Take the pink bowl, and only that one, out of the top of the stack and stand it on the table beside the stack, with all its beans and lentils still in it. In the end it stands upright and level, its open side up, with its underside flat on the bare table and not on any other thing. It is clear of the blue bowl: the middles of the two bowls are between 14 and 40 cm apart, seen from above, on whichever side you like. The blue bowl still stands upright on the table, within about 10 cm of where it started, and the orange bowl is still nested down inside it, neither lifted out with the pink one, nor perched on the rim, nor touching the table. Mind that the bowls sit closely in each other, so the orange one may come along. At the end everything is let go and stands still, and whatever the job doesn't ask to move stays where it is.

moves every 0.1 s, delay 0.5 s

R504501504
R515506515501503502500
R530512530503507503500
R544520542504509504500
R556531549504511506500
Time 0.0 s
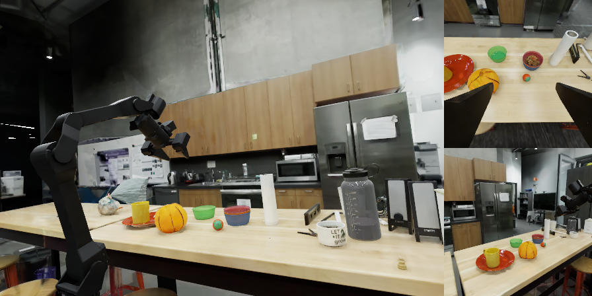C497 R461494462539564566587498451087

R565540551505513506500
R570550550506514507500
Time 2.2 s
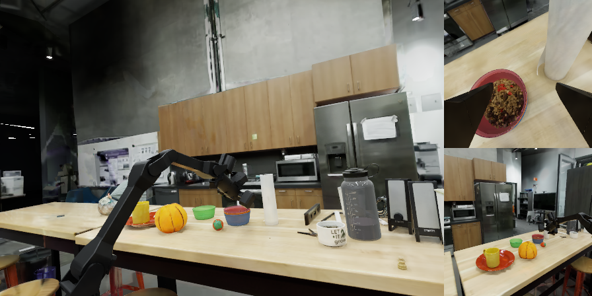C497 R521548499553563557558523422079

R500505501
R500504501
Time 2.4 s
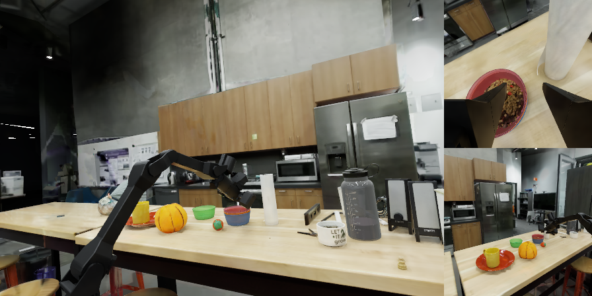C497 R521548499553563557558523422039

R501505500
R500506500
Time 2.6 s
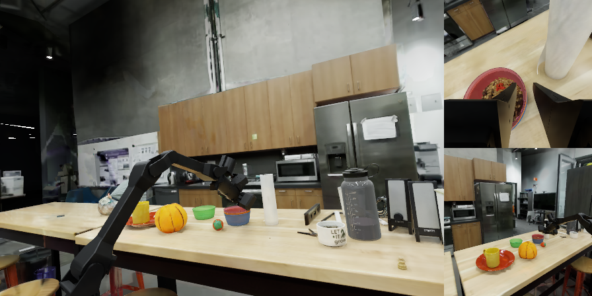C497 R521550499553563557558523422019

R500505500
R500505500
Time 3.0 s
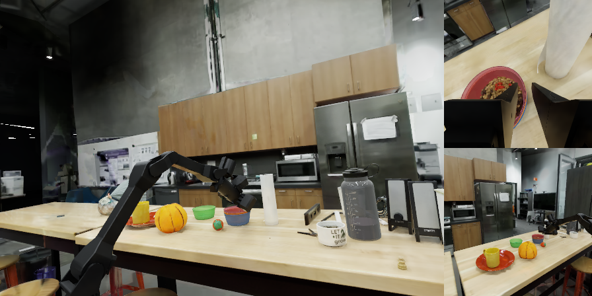C497 R521551499553563557558523422019

R500503500
R500502499
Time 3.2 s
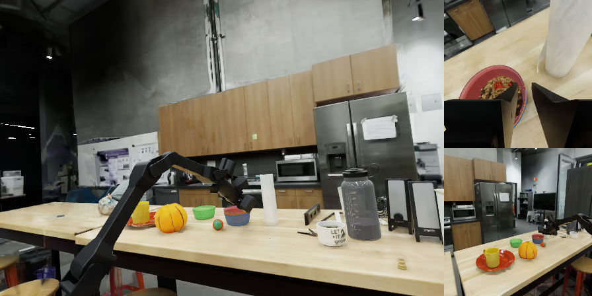C497 R521552499553563557558523422019

hold
hold
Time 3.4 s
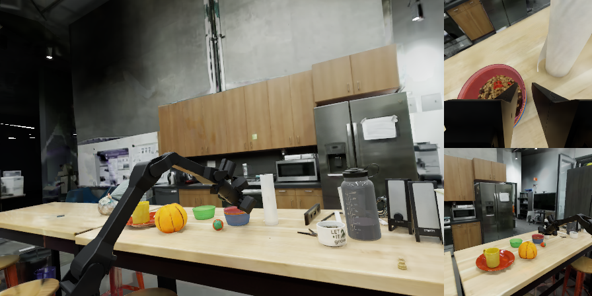C497 R521553499553563557558523422019

hold
hold
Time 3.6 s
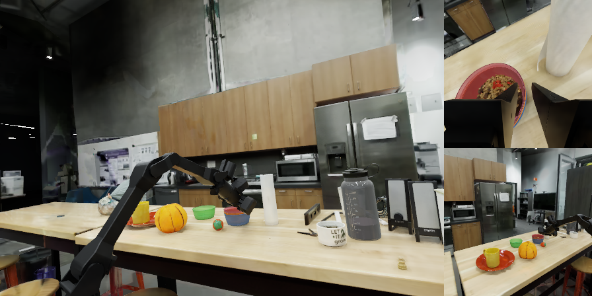C497 R521554499553563557558523422019

R500500500500500501481
R500499501500500501481
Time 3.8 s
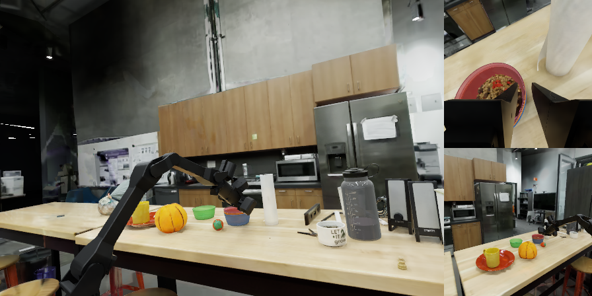C497 R521554499553563557558523422019

R500499501501500500495
hold
R500502500
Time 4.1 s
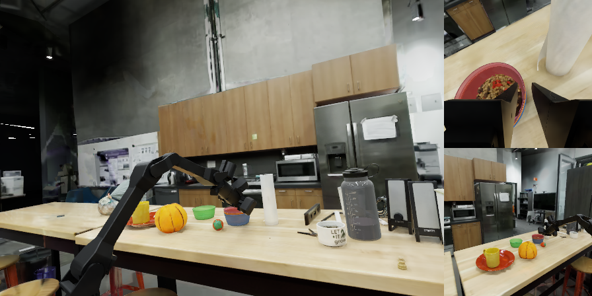C497 R521554499553563557558523422019

hold
R500497500
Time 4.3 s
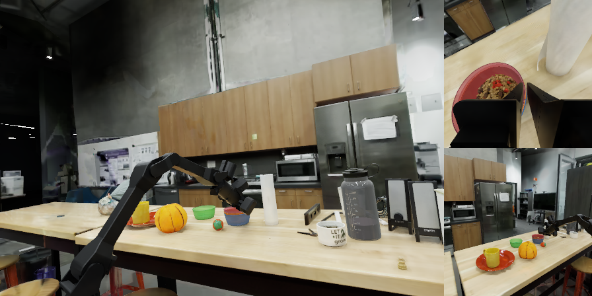C497 R521554499552563557557523422003

R501492500
R500483500
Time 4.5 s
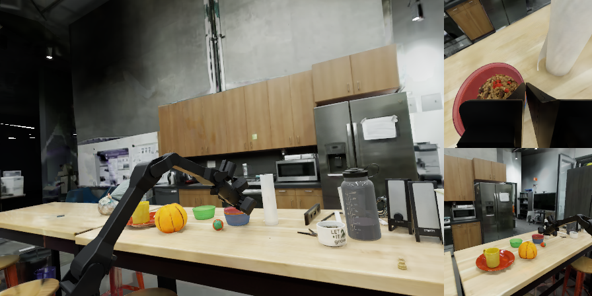C497 R521554499553563557557524422000

R500475499
R499467500
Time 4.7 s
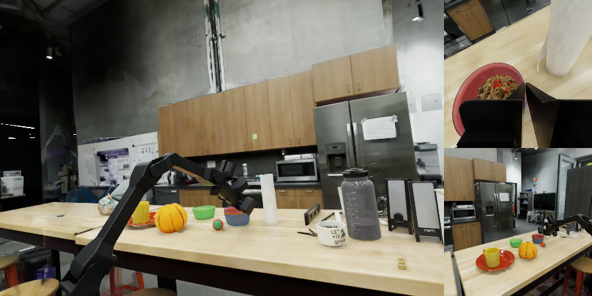C497 R521554499553563557557524422000

R501462499
R500465500
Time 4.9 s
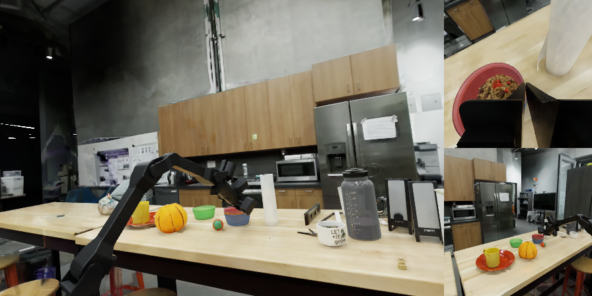C497 R521553499552563557557524422000

R500468500
R500483500
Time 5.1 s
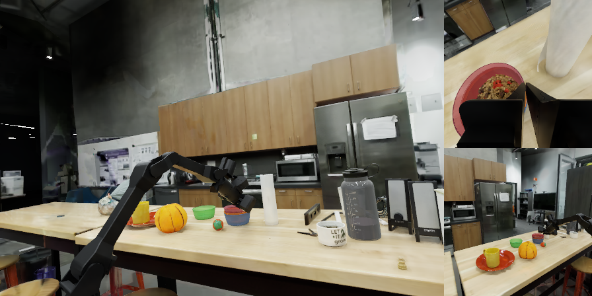C497 R521550499552563557557523421000

R500494500
hold
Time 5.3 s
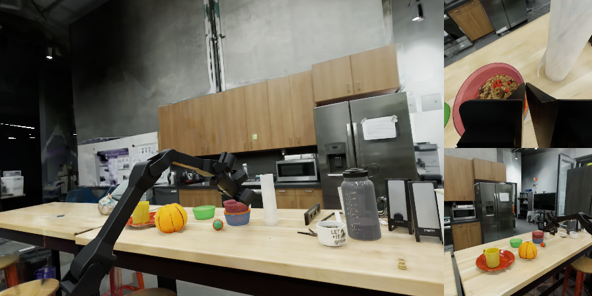C497 R522544499552563557557523421000

hold
hold
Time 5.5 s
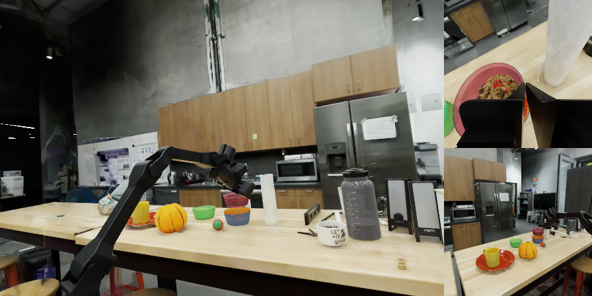C497 R522537499553563557557524421000

hold
R501499498
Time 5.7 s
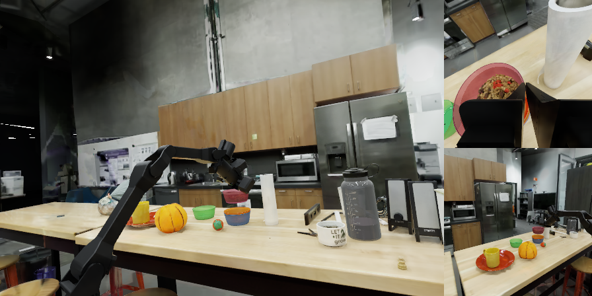C497 R522534499553563557557524421000

R503501492500501500500
R506503482500502500500
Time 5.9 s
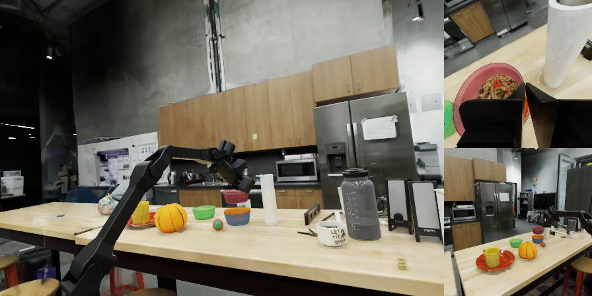C497 R522534499553563557557524421000

R508504473500504500500
R510507465500505500500
R507509460500506500500
R506511454500507500500
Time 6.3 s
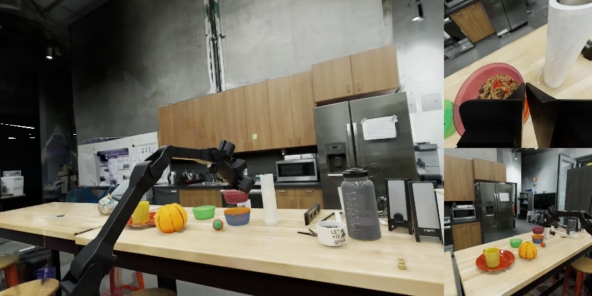C497 R522534499553563557557524421000

R503513452500507500500
R500514451500506500500
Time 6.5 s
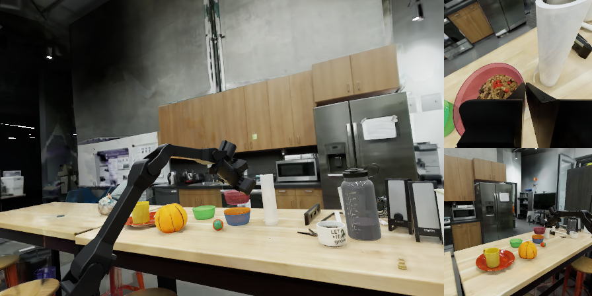C497 R523535495554563556555524420000

R496516452500506500500
R494515455500506500500
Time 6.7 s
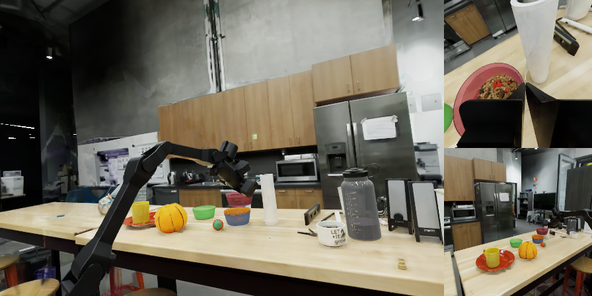C497 R525536487555563554552524418000

R493515459500506500500
R492513466500505500500
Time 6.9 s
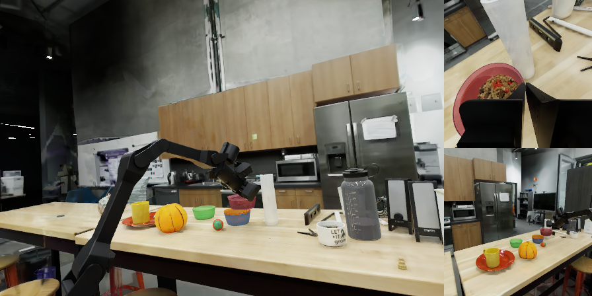C497 R525538478558563551548524416000

R493510474500503500500
R495506485
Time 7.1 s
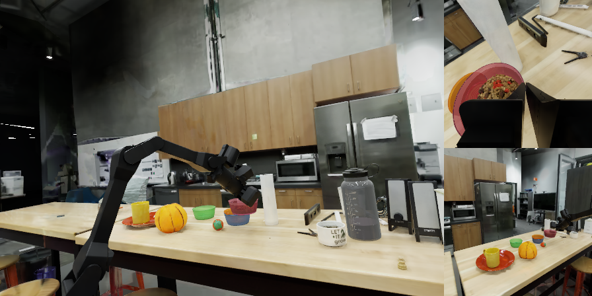C497 R525541468560563549545524414000

R499502494
hold
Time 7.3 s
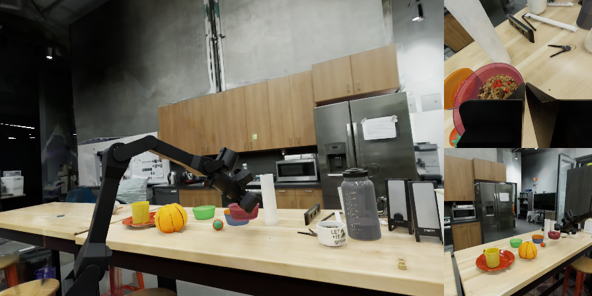C497 R523544459562563546541524412000

hold
hold
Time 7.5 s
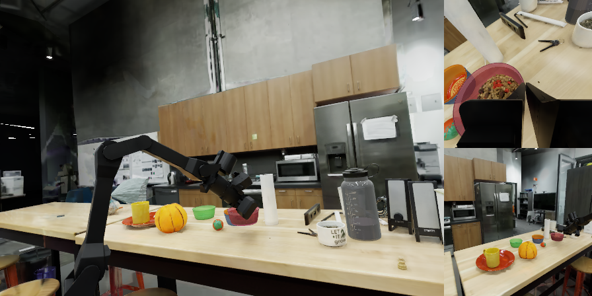C497 R522546453564563544538525411000

hold
hold
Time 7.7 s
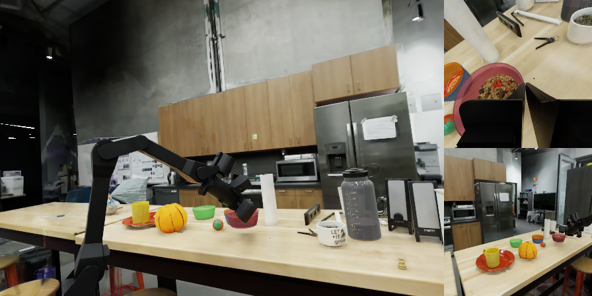C497 R521547450564563544537525411000

hold
R500504500
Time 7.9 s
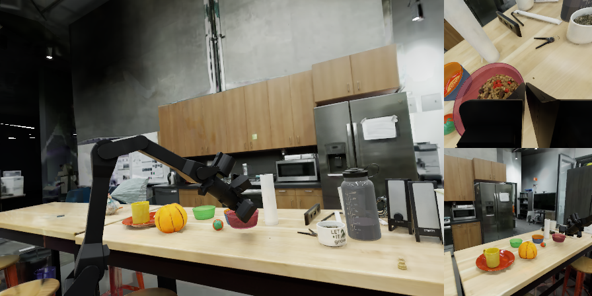C497 R521547450564563544538525411000

R499508500
R499510500
R500510500
R500509501
R500507500
R499508500
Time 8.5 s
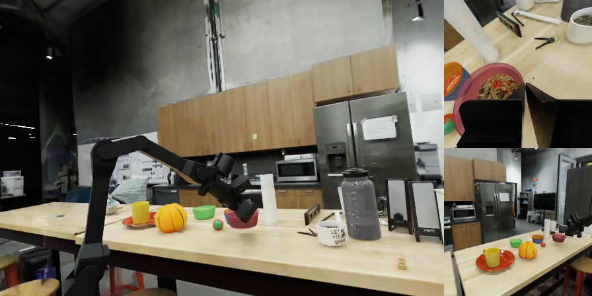C497 R521547450564563544538525411000

R499506500
R500506500
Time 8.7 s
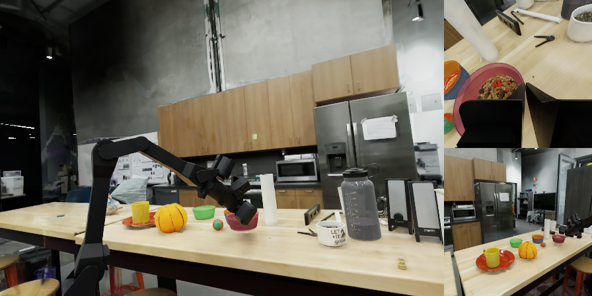C497 R521549450564563544538525411000

R500506500
R500505500
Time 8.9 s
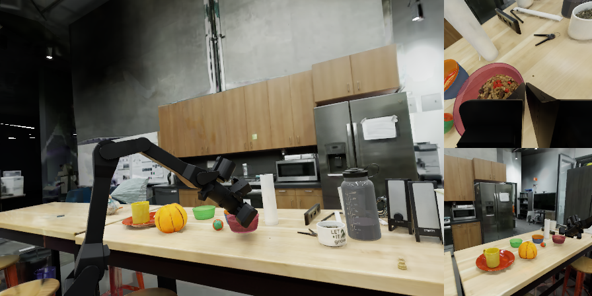C497 R521551450564563544538525411000

R500506500
R500505501
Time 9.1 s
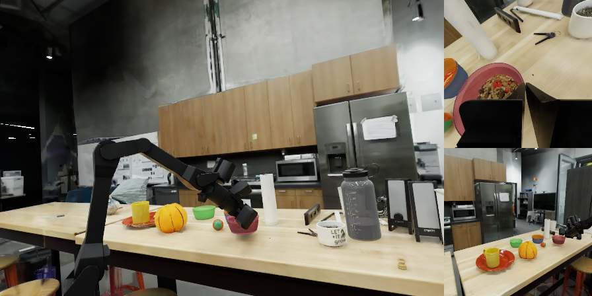C497 R520552450564563544538525411000

R500505499
R500505500
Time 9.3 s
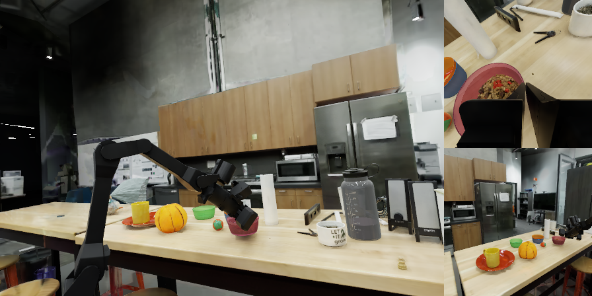C497 R520553450564563544538525411000

R500506500
R500505500
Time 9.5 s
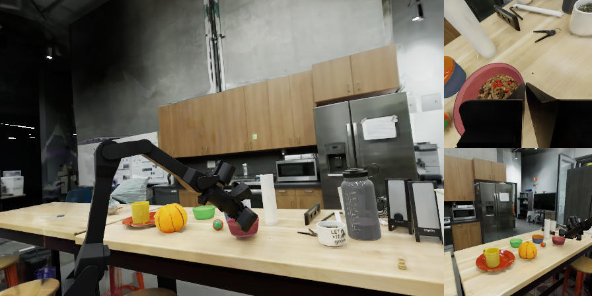C497 R520554450564563544538525411000

R499505501
R499505500
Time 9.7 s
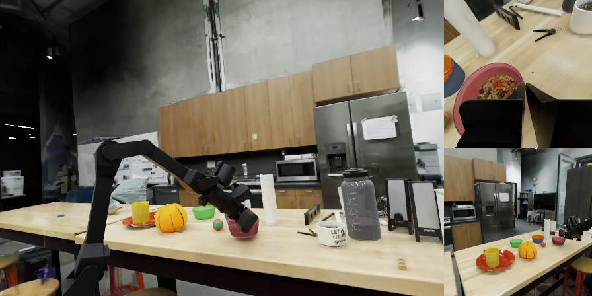C497 R520554450564563544538525411000

R500503500
R500501500
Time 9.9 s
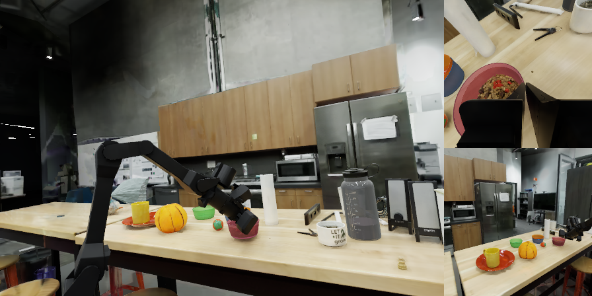C497 R520555450564563544538525411000

hold
hold
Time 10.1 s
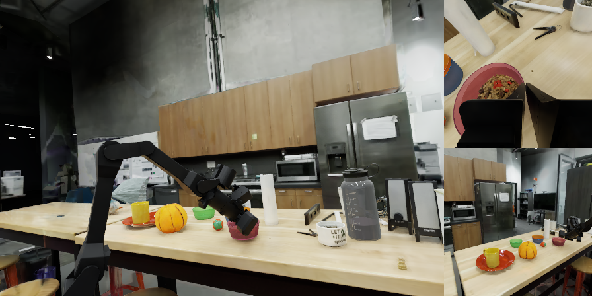C497 R520556450564563544538525411000

hold
R500501500
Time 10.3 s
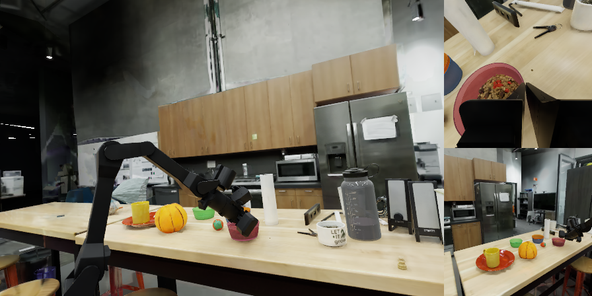C497 R520557450564563544538525411000

R500502499
R500502500500500500519
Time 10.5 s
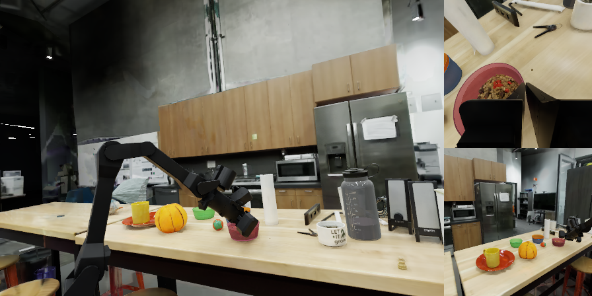C497 R520557450564563544538525411000

R500501500500500500519
R500501500500500500515
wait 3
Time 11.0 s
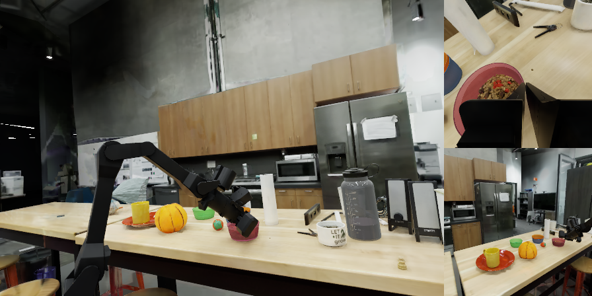C497 R520557450564563544538525411002

hold
hold
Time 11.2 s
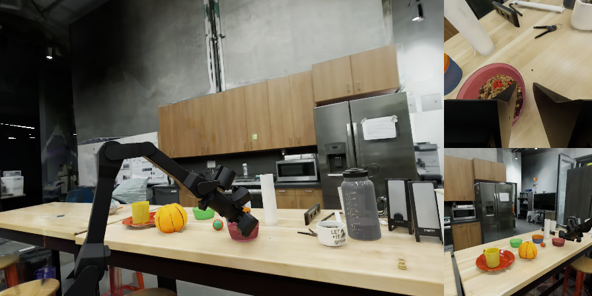C497 R520557450564562545538525411021

R499488499
R499477499
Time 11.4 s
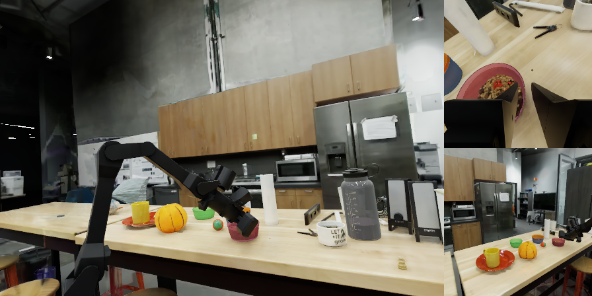C497 R520557450564562545538525411018

R494461496500500500534
R489453492500500500534
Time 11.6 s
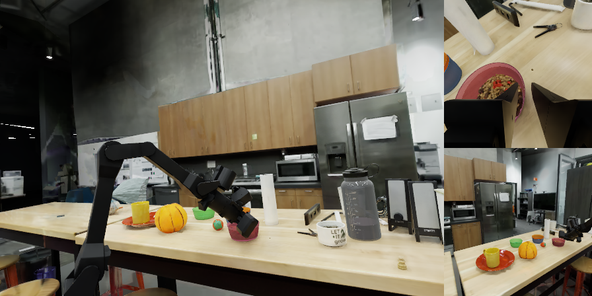C497 R520557450564562545538525411018

R482451487500500500540
R478455483500500499533
R485474489501500500524
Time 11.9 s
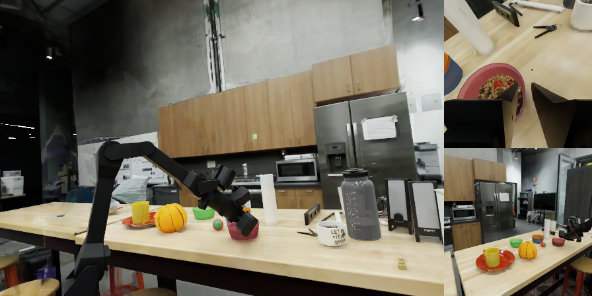C497 R520555450564563544538525411018

R495491497
hold
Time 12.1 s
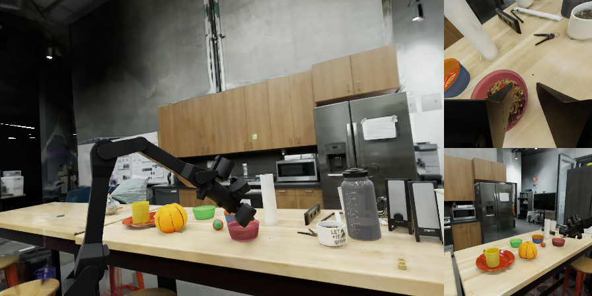C497 R519547449564563544538525411043

hold
hold
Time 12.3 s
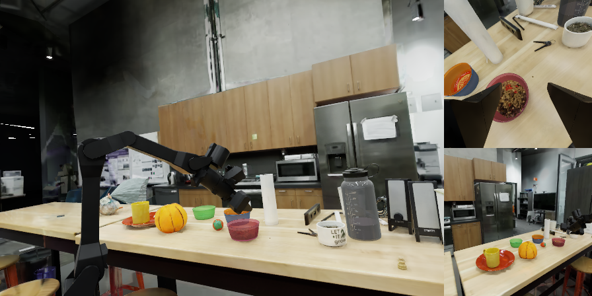C497 R515537447564563544538525411073

hold
hold
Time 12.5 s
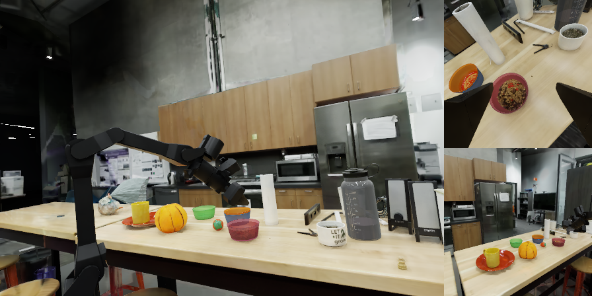C497 R513533445564562545538525411087

hold
hold
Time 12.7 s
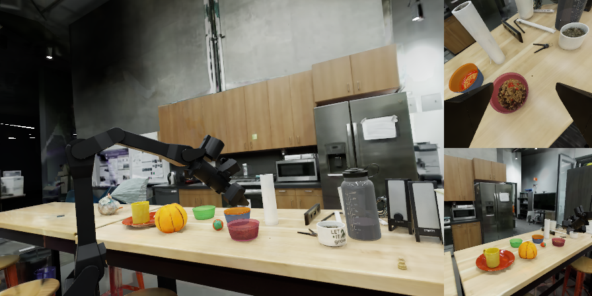C497 R513533445564563545538525411087

hold
hold
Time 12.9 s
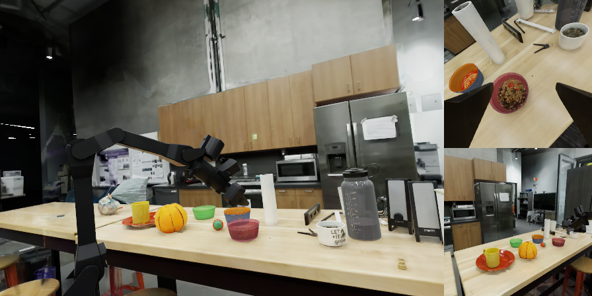C497 R513533445564562545538525411087

hold
hold
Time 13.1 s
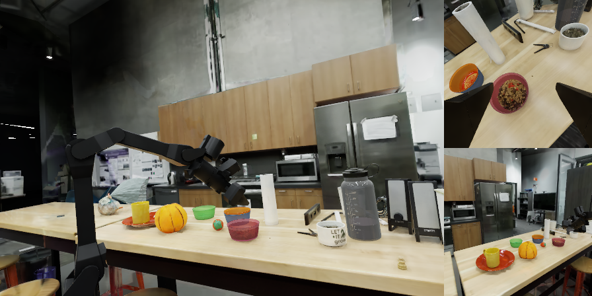C497 R513533445564562545538525411087

hold
hold
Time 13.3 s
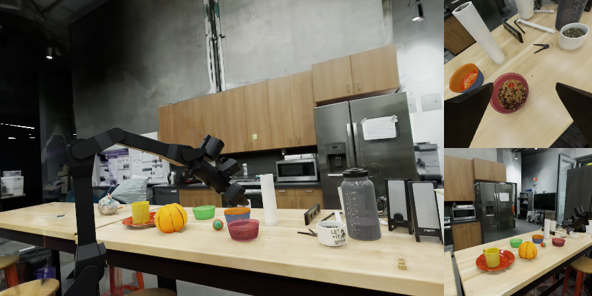C497 R513533445564562545538525411087

hold
hold
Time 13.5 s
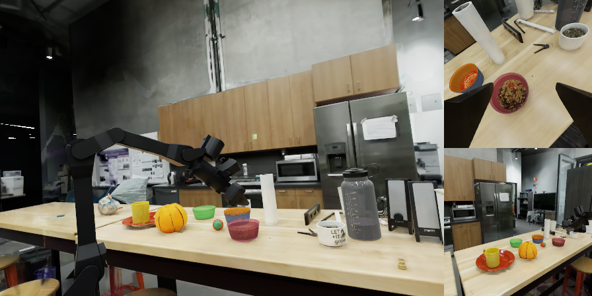C497 R513533445564562545538525411087

done
